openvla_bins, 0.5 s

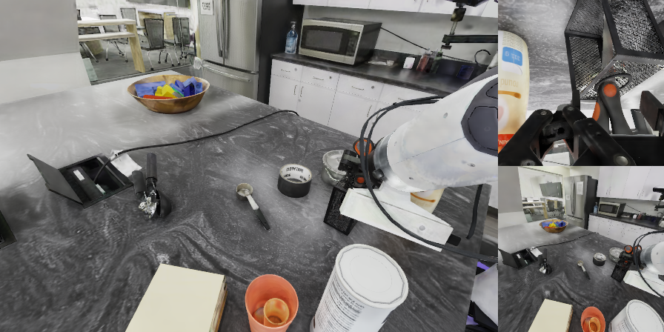R 241 23 512, 13 18 98, -92 -35 18, 62. Camera 436, 3 -82 -58

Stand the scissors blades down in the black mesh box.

128 128 128 128 129 127 202
